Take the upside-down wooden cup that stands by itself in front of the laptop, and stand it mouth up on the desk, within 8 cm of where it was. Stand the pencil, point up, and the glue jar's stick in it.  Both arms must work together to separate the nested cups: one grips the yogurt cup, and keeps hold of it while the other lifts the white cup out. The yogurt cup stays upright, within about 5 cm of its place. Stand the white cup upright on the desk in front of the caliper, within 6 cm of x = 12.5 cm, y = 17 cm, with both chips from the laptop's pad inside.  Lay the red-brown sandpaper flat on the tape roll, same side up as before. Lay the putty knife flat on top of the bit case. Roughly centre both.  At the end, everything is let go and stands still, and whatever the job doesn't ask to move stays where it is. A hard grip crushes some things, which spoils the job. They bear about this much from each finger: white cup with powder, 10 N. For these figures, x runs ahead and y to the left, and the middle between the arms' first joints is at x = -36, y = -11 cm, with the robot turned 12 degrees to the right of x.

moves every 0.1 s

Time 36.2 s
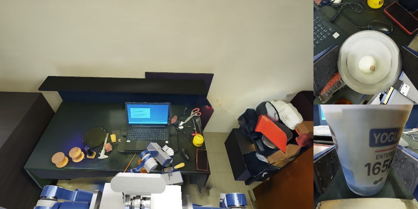C547 R522802387483510598599498517061e597760297 L525766387549576543566500425078e446746309

L501485500
L500496500
hold
hold
L484499500500499500500
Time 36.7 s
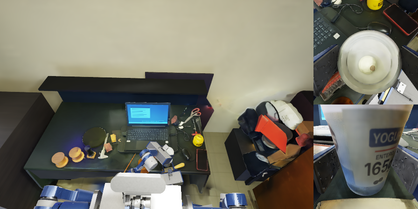C547 R522802387483510598599498517061e597760297 L524763386549576543566500425078e447745308

L469498499500497500500
L454497498500495500500
L442497497500494500500
R500500500500500500525 L439498497500493500500
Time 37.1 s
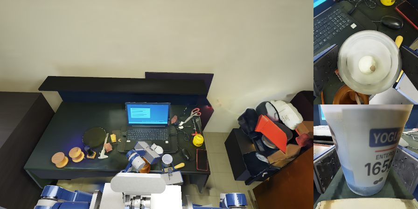C547 R522802387483510598599498517069e597760297 L503761387546575547572500430078e441751305

R500500500500500500525 L439497497500493500500e487512487
R500500499500500500508 L439498496500494500500e488510489
R500500500 L439497496500493500500
L439501497500493500500
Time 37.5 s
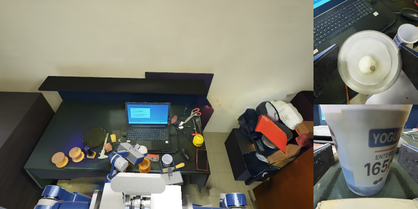C547 R522802387483510598599498517085e598760297 L476760386541575552579500438078e434756302

L440505498500493500500
R503496487487500498500 L439509497499493500500
R506492475475500495500 L440512497500494500500
R508489470470496493500 L441517497500494500500
